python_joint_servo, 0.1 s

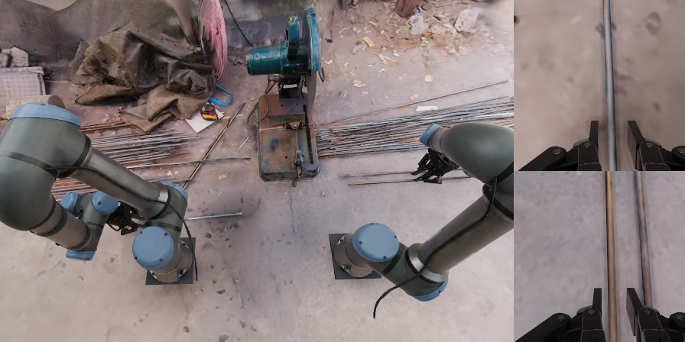R joints -129 -111 -118 -57 108 -132, 311 -645 126, 0 40 -92, 100 0 0, 24. L joints -7 -113 -148 -38 85 170, 179 499 17, 3 -49 -87, -100 -7 0, 27. Camera -196 35 1200, 46 -2 -89, -3 -100 1
right.servo_j([-2.248, -1.935, -2.060, -0.988, 1.892, -2.306])
right.gripper.move(0.024)
left.servo_j([-0.121, -1.977, -2.582, -0.655, 1.477, 2.960])
left.gripper.move(0.027)

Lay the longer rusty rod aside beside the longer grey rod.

left.servo_j([-0.124, -1.940, -2.580, -0.693, 1.475, 2.958])
